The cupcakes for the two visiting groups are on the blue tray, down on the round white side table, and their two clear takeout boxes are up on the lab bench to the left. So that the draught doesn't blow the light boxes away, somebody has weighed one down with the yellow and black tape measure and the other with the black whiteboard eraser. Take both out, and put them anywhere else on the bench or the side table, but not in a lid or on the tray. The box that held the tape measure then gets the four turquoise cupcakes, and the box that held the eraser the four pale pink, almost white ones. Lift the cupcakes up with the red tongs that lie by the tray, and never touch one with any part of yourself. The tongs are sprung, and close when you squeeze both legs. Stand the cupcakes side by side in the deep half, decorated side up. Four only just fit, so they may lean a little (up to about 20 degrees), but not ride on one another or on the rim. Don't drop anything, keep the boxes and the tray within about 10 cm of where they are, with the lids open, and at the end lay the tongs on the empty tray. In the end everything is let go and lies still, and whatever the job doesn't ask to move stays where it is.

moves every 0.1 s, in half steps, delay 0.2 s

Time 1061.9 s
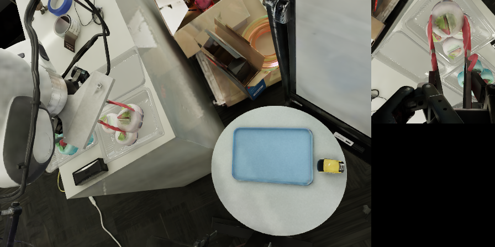C564 R387613294468593517454500411049e429539166

R501502504
R501502504
R501500504
R501500504
R501500504
R501500504
R501500504
R501500504
R501500504
R501500504
R501500504
R501500504
R499500504
R499498504
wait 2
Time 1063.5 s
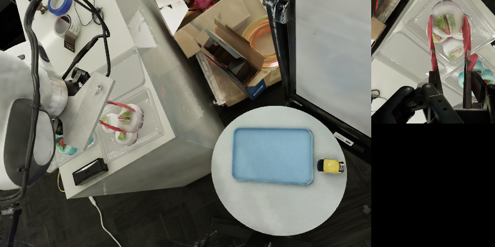C564 R387613294469593517454501411049e429539166

hold
hold
hold
hold
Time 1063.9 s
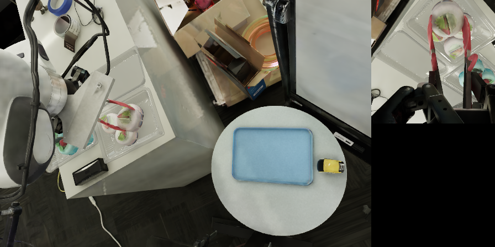C564 R387613295469593517454501411049e429540167

R500522497
R500542497
R500562497
R500572497
R499556496
R497544494
R496534493506496503490
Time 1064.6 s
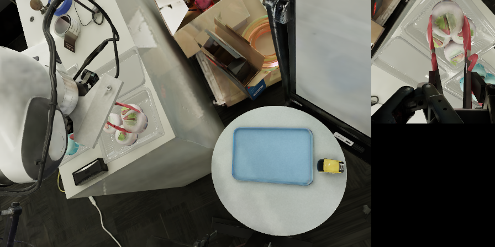C564 R388622295469594515453499412049e429540169

R493532493506496503490
R492534492504496504490
R492534492504496504490
R490532493504498504490
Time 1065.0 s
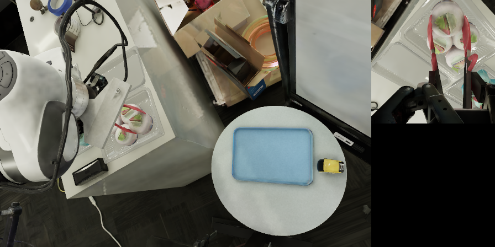C564 R388626295470594515453499412049e429541170

R490528493504498504490
R490524493504498504490
R490524493506496506490
R490524493506496506490
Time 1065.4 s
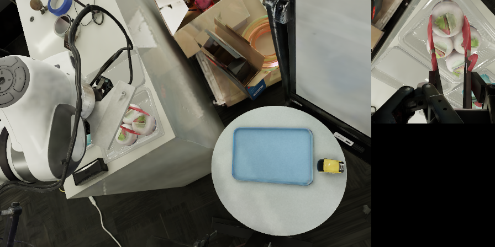C564 R388630295470594515453499412049e429541171

R490520493506496506490
R490514493504498504490
R490508493504498504490
R490506493504498504490
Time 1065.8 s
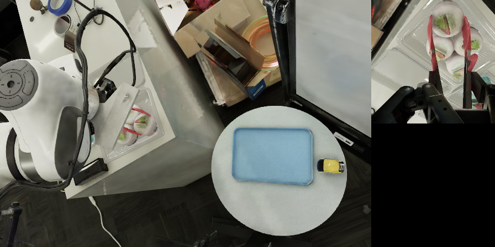C564 R388633295470594515453499412049e429541171

R492504494504498504490
R493504493504498504490
R493504493
R496502493
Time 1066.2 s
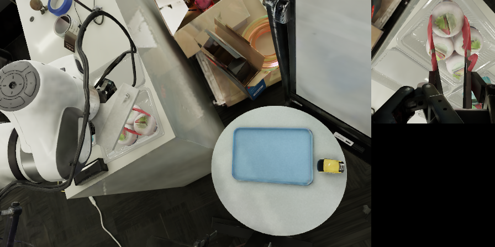C564 R388633296469594516453499412049e429541171

R499498493
R500494492
R501494493
R501494496
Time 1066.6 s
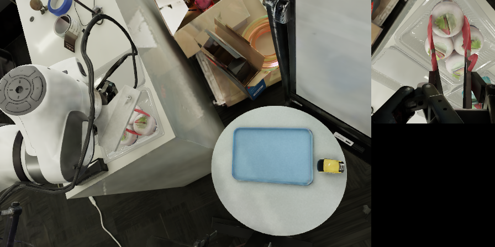C564 R387634295468593516454500411049e429541171

R500496497
hold
hold
hold
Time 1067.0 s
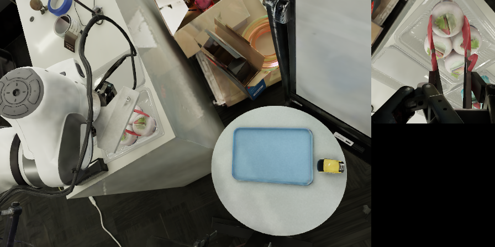C564 R387633294468593517454500411049e429541170

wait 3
R500502503500500500514
R500502503500500500505
R500502503500500500505
hold
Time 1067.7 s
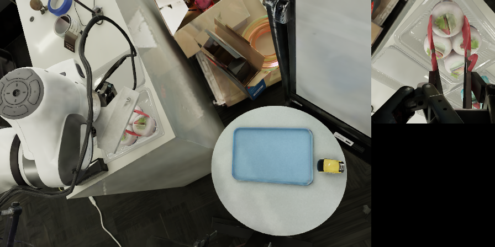C564 R387633294468593517454500411057e429541170

hold
hold
hold
hold
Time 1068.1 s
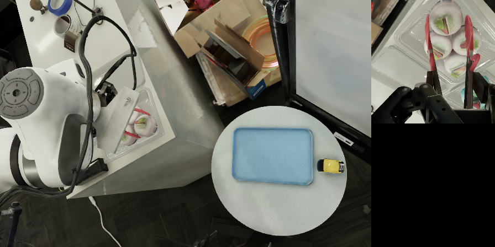C564 R387634294468593516454500411054e429541170

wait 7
R500452500
R500406500
R533390484496492493500
R565390463490488487500
R596434452489484480500
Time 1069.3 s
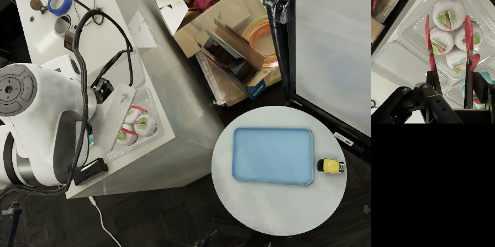C564 R386626296467593518456501410054e429540169

R610478449489480477500
R610512449487478476500
R581520459489484480500
R575532459489484480500
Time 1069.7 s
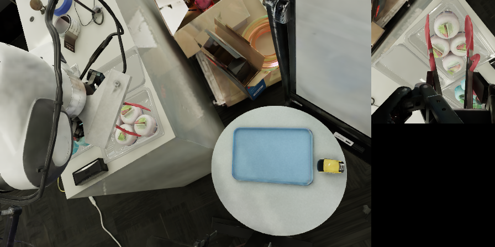C564 R399618291473596512463502407054e431539165

R575542459490482479500
R585554455490480476500
R569542462490484482500
R569548465492484483488
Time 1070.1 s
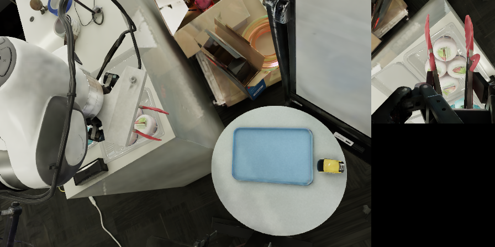C564 R408624288481598507471502404054e432539165

R571554466493484482488
R576566466493482479490
R562552475494486483500
R561556479497486483488
